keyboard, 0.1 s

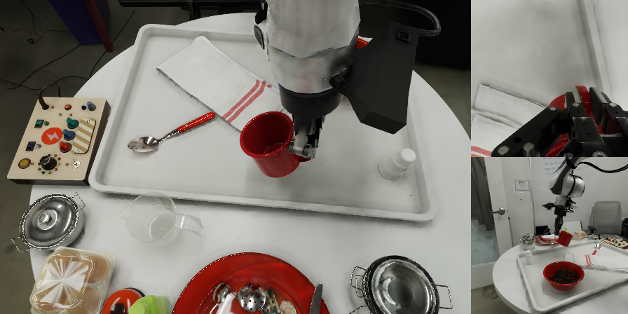R 115 411 228, 20 98 -7, -35 1 -94, 12. Camera 557, 0 89 45, 100 0 0

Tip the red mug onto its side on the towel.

> a12 r4 w13 k2 q1 l6 x12
